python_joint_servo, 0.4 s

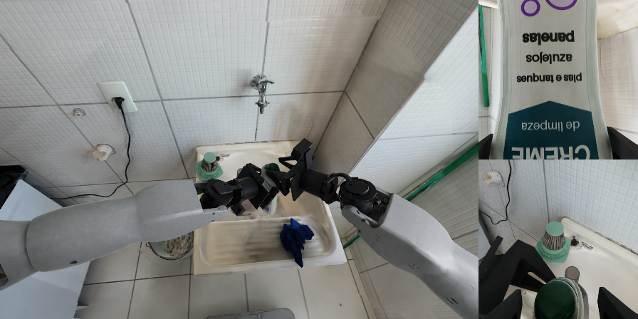R joints -1 -46 26 130 -45 -35 -6, 483 -76 304, 69 62 -38, 66 -75 -2, 53. L joints 56 47 -89 -116 -116 -18 14, 484 -69 230, 45 -74 -50, 86 51 1, 72. Torso joints -124. Base. Head -5 55. Camera 166 55 783, 59 -6 -81, -9 -100 1
right.servo_j([-0.015, -0.803, 0.457, 2.276, -0.790, -0.606, -0.101])
right.gripper.move(0.053)
left.servo_j([0.972, 0.818, -1.561, -2.031, -2.026, -0.308, 0.243])
left.gripper.move(0.072)
torso.move(-0.124)
base.move(0.000, 0.000, 0.000)
head.move(-0.085, 0.953)

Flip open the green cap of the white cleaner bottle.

right.servo_j([-0.031, -0.809, 0.482, 2.272, -0.799, -0.602, -0.113])
right.gripper.move(0.050)
left.gripper.move(0.032)
